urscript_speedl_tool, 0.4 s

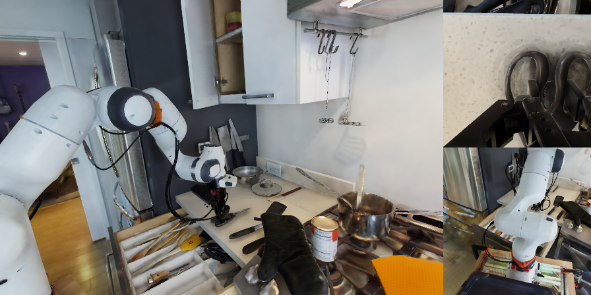R -53 550 871, 1 100 0, -54 0 84, 30. Camera 566, -2 24 97, 100 9 0

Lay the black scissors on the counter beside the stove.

speedl(in_tool([-0.001, 0.000, -0.001, 0.00, 0.00, 0.00]), a=5)
rq_move(254)
